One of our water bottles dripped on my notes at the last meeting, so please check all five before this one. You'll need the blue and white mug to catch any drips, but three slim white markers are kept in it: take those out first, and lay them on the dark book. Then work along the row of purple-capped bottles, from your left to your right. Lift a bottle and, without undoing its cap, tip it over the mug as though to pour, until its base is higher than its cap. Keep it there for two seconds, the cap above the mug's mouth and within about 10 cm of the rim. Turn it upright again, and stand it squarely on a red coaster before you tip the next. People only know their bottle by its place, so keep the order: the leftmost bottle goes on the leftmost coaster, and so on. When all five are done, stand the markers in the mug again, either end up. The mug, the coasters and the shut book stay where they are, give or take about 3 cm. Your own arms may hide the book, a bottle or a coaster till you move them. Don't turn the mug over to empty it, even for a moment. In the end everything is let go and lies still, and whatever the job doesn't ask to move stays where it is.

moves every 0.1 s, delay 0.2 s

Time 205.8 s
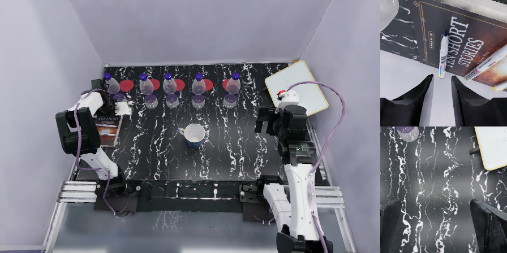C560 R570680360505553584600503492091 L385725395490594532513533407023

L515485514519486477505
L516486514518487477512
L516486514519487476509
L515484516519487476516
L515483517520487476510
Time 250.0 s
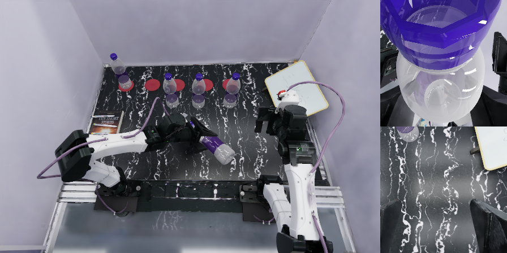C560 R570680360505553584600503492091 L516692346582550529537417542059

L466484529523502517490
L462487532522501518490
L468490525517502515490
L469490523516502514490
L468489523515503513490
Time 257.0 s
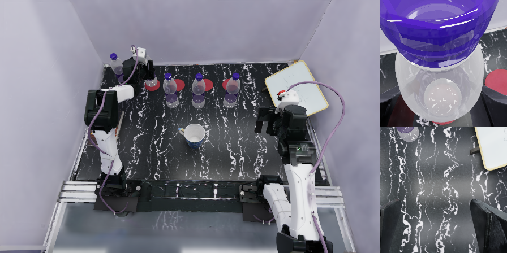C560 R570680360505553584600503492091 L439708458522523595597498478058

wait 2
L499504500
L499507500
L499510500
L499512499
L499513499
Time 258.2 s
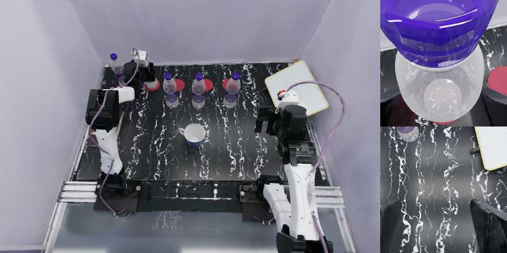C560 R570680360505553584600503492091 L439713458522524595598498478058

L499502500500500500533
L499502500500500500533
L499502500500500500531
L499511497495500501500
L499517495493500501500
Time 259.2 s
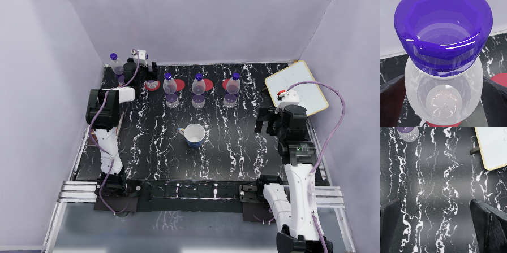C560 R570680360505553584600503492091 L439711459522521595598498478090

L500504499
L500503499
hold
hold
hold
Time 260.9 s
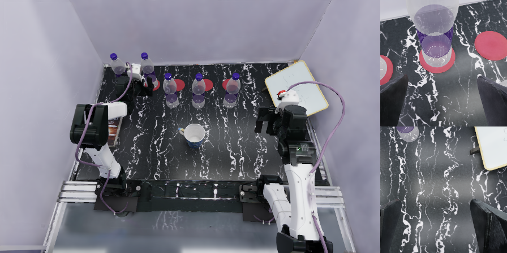C560 R570680360505553584600503492091 L436709432523527593597497477090

L517486469504505500500
L520484473505504499500
L523488473504504499500
L529494466503504500500
L522491476503502499500
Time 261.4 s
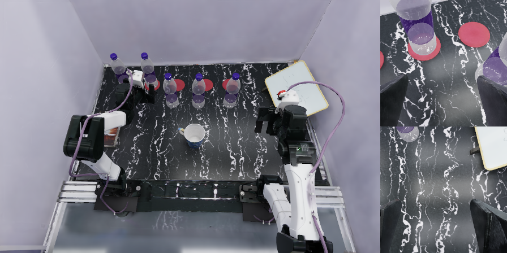C560 R570680360505553584600503492091 L443708418529527592596498471090

L522490483504501499500
L522492489504500498500
L526498488502500498500
L525496489503501498500
L518492493504499497500
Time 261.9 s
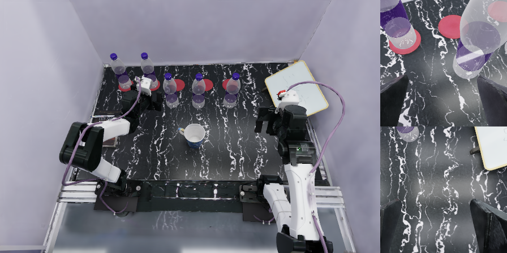C560 R570680360505553584600503492091 L453709409534527590594500465090

L511492496504498497500
L509492496503498497500
L509492496503499497500
L509492496503499497500
L510492495503500497500
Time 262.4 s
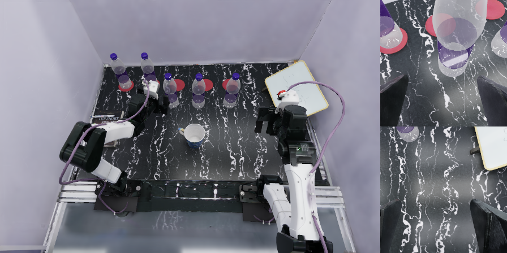C560 R570680360505553584600503492091 L459709407534527590594500465090

L510492495503500497500
L510492495503500497500
L507492496503500497500
L505491498503499497500
L503491499503499496500
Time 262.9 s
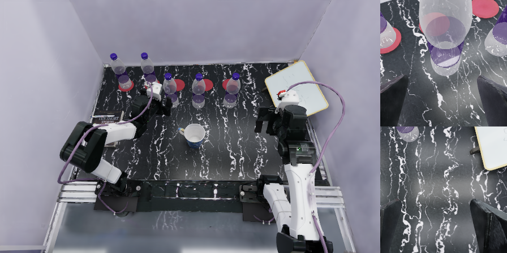C560 R570680360505553584600503492091 L462709405536527590593500463090

L503490500503499496500
L503491500503500496500
L502491500503500497500
L502492499503500497500
L502493499
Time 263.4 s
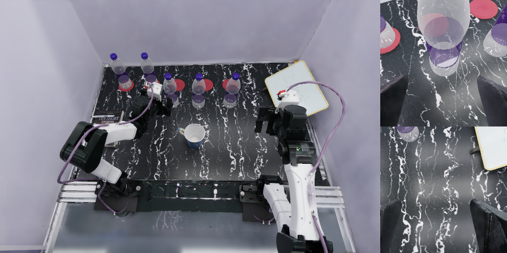C560 R570680360505553584600503492091 L462709405535526590593499464090

L501495500
L501498500
hold
hold
hold
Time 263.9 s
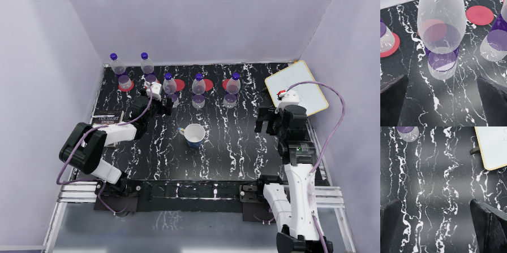C560 R570680360505553584600503492091 L463707405536522591593498464090

L502504506
L504506513
L509510526
L513512535
L514506539
L509498529
L507495525503500499500
L507495523
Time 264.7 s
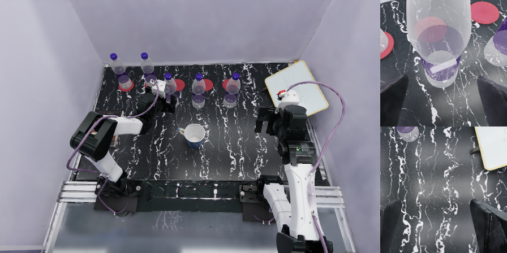C560 R570680360505553584600503492091 L467713413535526590593498464090

L508497525
L507500522
L505501518
L504500517
L504499517
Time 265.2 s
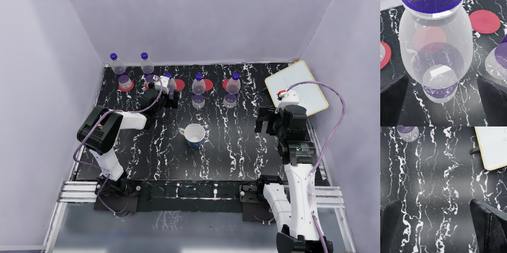C560 R570680360505553584600503492091 L469713419535524590593498464090

L504499518
L503500517
L502500515
L501499512
L501498510
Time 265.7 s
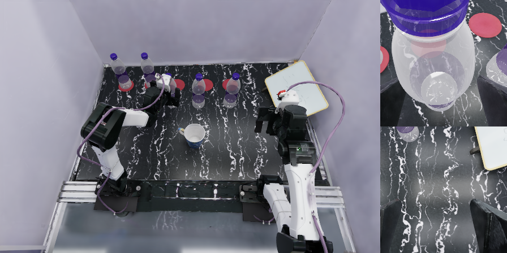C560 R570680360505553584600503492091 L470714422535524590593498464090

L501497509
L501497509
L501498509
L500498508
L500500504
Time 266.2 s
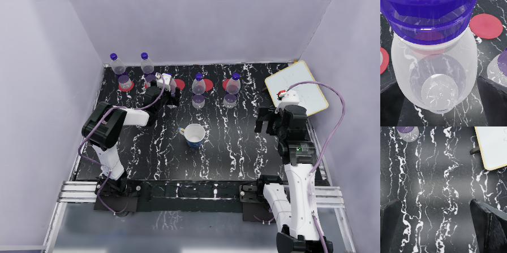C560 R570680360505553584600503492091 L471713423535523591593498464090

hold
hold
hold
hold
hold
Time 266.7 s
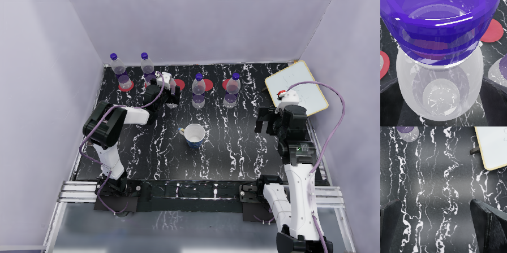C560 R570680360505553584600503492091 L471713424536523590593498464090

L500501500500500501460
L500501500500500501460
L500501500500500500460
L500501500500500500460
L500501500500500500460
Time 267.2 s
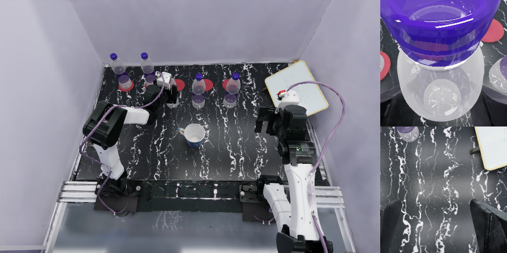C560 R570680360505553584600503492091 L471713425536523591593498464059

L500501500500500500460
L500490500
L500478500
L501465499498500497490
L501453497496500495490
L505447491493499488490
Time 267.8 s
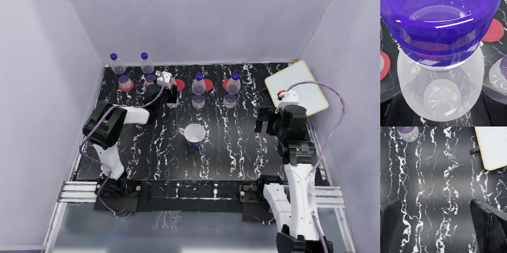C560 R570680360505553584600503492091 L471713425535526590593499464059

L510441488491499481490
L518436481491498476490
L523435475490498473490
L527437469490498474490
L532440464490499475490
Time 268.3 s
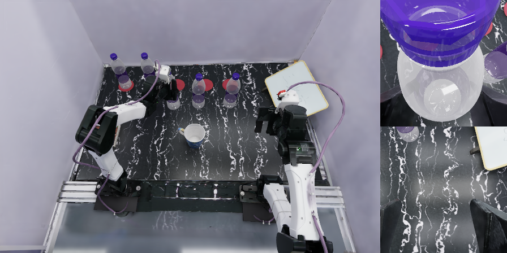C560 R570680360505553584600503492091 L472706420537539584593482468059

L529445469492499477490
L528447468492499478490
L526448468492498479490
L526448467493498479490
L527446464493498479490
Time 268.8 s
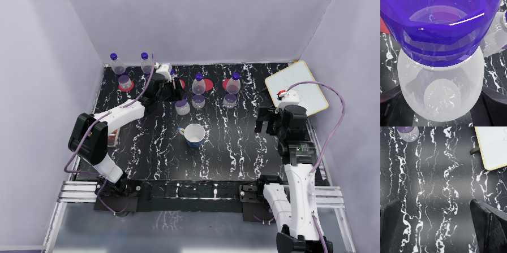C560 R570680360505553584600503492091 L482698407544547576588460474059

L527446463493497478490
L525448465493497479490
L525451464492496478490
L524454463491496478490
L523458464491496479490
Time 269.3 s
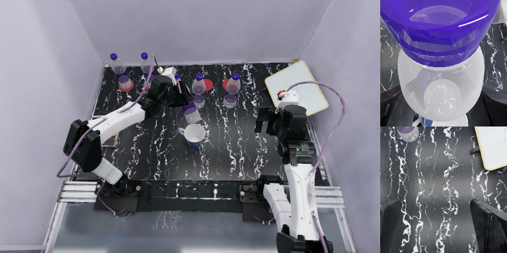C560 R570680360505553584600503492091 L492692393551552568581445481059

L524462460490497479490
L524466458488497479490
L521467463489497480490
L519470463489496479490
L519474462487496478490
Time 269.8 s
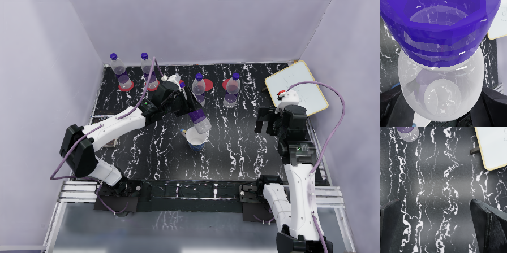C560 R570680360505553584600503492091 L502689378558556559573432492059

L517477465488496479490
L517483463486497479490
L518486462484497478490
L515484469487498480490
L518482467486498477490
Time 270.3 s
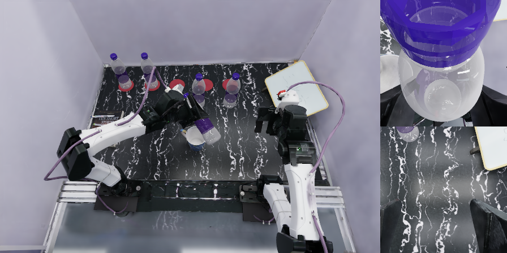C560 R570680360505553584600503492091 L507690365564558551564424507059

L519479469486498475490
L517476475489497476490
L517476476488498476490
L517473480489498476490
L516473481489498476490
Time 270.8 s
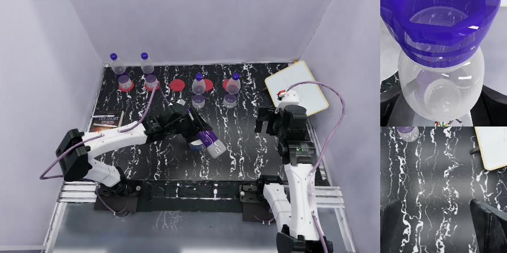C560 R570680360505553584600503492091 L511695354569560540556421523059

L514471484492499479490
L513470486492499479490
L512469488492499479490
L511471488492499479490
L511473487492500480490
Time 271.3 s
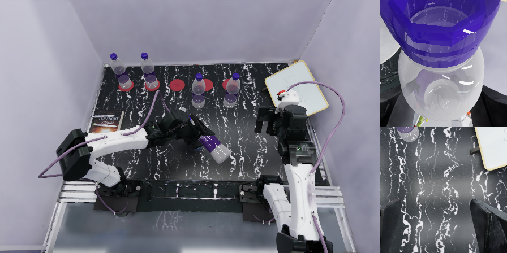C560 R570680360505553584600503492091 L514697350574558535547419535059

L510471488493500481490
L511470489489500478490
L511471489485500476490
L510472490488500478490
L508472493489500479490
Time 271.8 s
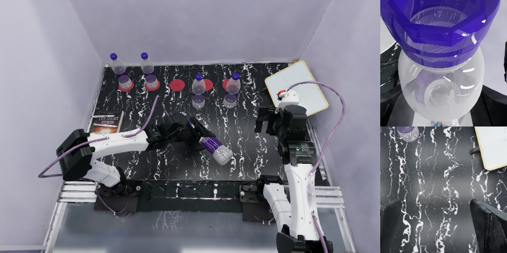C560 R570680360505553584600503492091 L515698347578555529539420546059

L508470496491500481490
L507471498493500483490
L505473499496500485490
L505476500498500487490
L504478499499500489490
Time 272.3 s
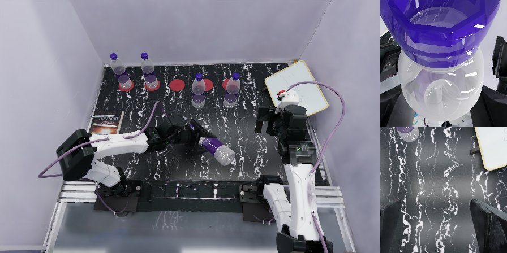C560 R570680360505553584600503492091 L516696345583550524531422555059

L504479499499500489490
L503479500500500490490
L503479500500500490490
L503481501501500492490
L502482500502500493490
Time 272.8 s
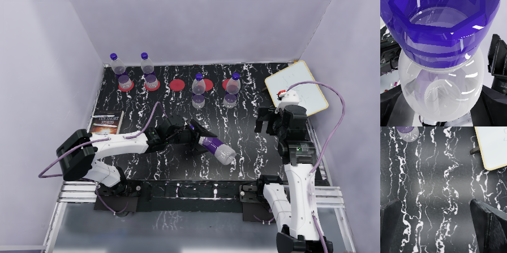C560 R570680360505553584600503492091 L517695345585547522528423557059

L501486500502500495490
L500491500502500497490
L500496500
hold
L499504500
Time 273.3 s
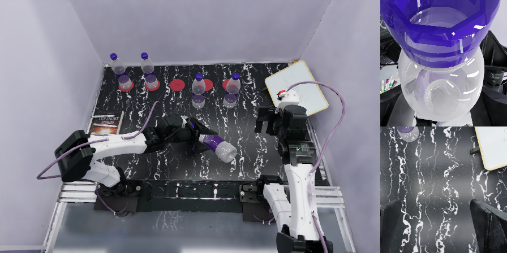C560 R570680360505553584600503492091 L517690345589540523522420556059

L499504500
L499504500
L499504500
L499504500
L499504500
L499503500
L500503500
L500503500
L499503501
L499503501
L500502501
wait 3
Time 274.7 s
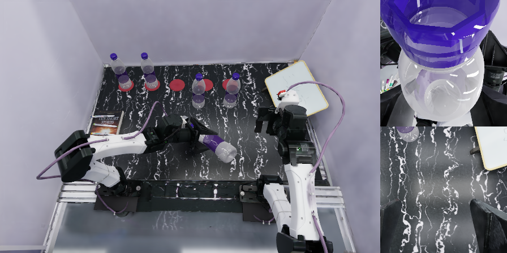C560 R570680360505553584600503492091 L517690345588541523523420556059

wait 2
L501498499503501502490
L502497498506501504490
L501492500512502508490
L500484503518503511490
L495472508523504513490
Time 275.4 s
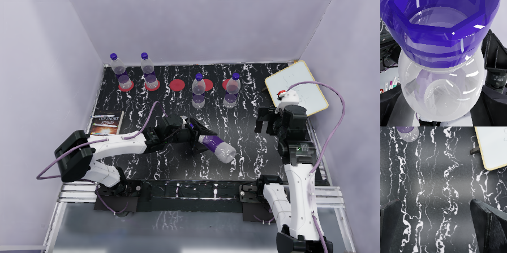C560 R570680360505553584600503492091 L516693345586545525527420554059

L490464514525504513490
L480463521526503514490
L473467526526502516490
L467475532524501517490
L465479534522501518490
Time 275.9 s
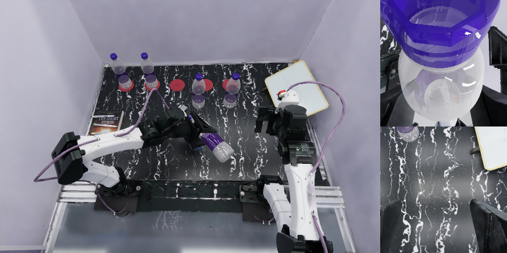C560 R570680360505553584600503492091 L513684349579551534542414529059

L470484528518501515490
L472484527517502514490
L472484528517502513490
L472481531517502512490
L472481536517501511490
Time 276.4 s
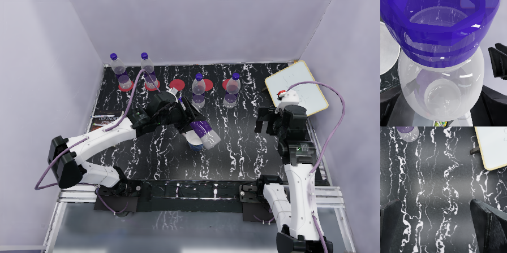C560 R570680360505553584600503492091 L502681361569557546559420511059

L474483537517502511490
L475486538517502511490
L483491528512503509490
L486495530511503509490
L487496532511503509490
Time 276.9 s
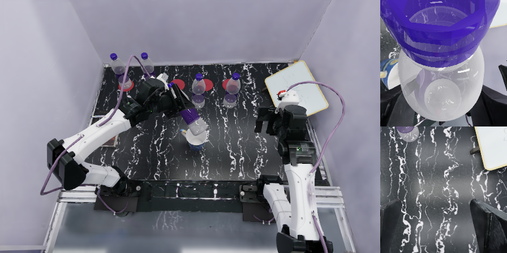C560 R570680360505553584600503492091 L490678376560555558568427498059

L485495539513503510490
L488492534512502507490
L490491537513502507490
L492489539514503506490
L492489547516502506490
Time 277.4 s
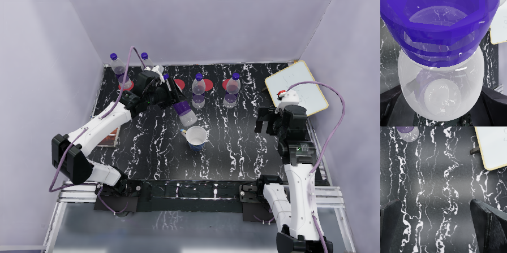C560 R570680360505553584600503492091 L483682387552557563578437493059

L494488541515502505490
L494489543515502505490
L496489544516502505490
L495489551517501506490
L497489544516501504490
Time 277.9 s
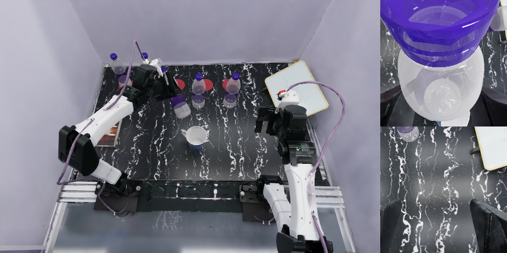C560 R570680360505553584600503492091 L479685400548555568583446485059

L496489546516501505490
L497489547517501505490
L497489554518500506490
L497488547516499505490
L497490547516499506490
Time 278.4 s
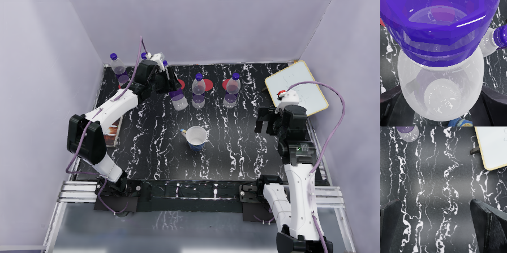C560 R570680360505553584600503492091 L476690414544551574587455479059

L498489548517499506490
L499490554519499507490
L498488548517499505490
L498490548518499506490
L499489549518499507490
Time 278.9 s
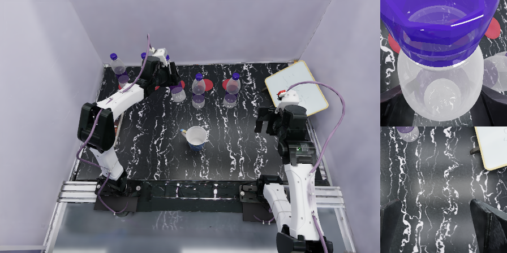C560 R570680360505553584600503492091 L475696429539547579591466475059

L501487551519499507490
L501489553520498508490
L500491550521498508490
L499486540518498506490
L500485537519498507490
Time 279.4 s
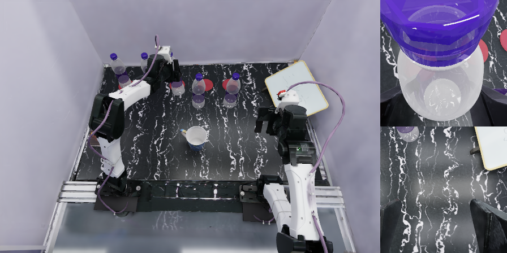C560 R570680360505553584600503492091 L476703443535542584593478472059

L500481534519498507490
L500476531518498505490
L500480527519498506490
L500483522518498506490
L501482519517498505490
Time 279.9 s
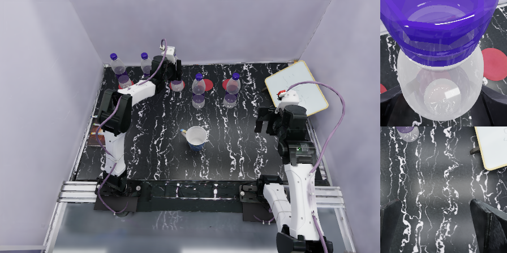C560 R570680360505553584600503492091 L475707451532536588595490470059

L500487515513498503490
L500491510510499501490
L501493508508499501490
L501496506507499500490
L501500505506499501490
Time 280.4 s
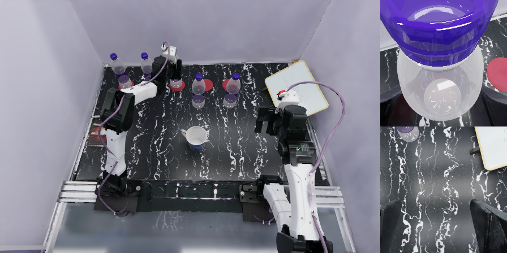C560 R570680360505553584600503492091 L475707455529528591595496470059

L501502504505499501490
L501503504504499501490
L501502503504499500490
L501499503505499500490
L501497503505499500490
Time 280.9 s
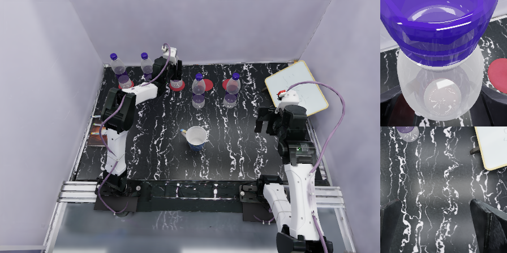C560 R570680360505553584600503492091 L475709455529528591595497470059

L501495504505499500490
L502495504505500500490
L502494504505500500490
L501495503505499500490
L501496503504499501490
